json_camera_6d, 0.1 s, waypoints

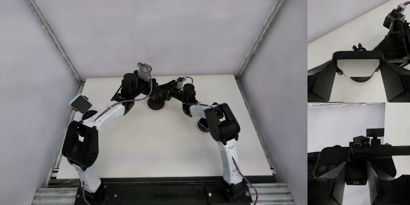R 18 -76 939, -83 -45 32, -1 60 80, 35. L -18 -104 890, 54 -52 66, 83 45 -32, 76. Camera 904, -2 -57 -82
{"right": {"position": [0.018, -0.076, 0.939], "rotation": [0.557, -0.663, 0.501, -0.012, 0.596, 0.803], "gripper": 0.035}, "left": {"position": [-0.018, -0.104, 0.890], "rotation": [0.128, -0.724, -0.678, 0.835, 0.448, -0.320], "gripper": 0.076}}

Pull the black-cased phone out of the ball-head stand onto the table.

{"right": {"position": [0.018, -0.073, 0.940], "rotation": [0.551, -0.654, 0.519, -0.015, 0.614, 0.789], "gripper": 0.000}, "left": {"position": [-0.019, -0.130, 0.853], "rotation": [0.093, -0.679, -0.728, 0.834, 0.453, -0.316], "gripper": 0.035}}
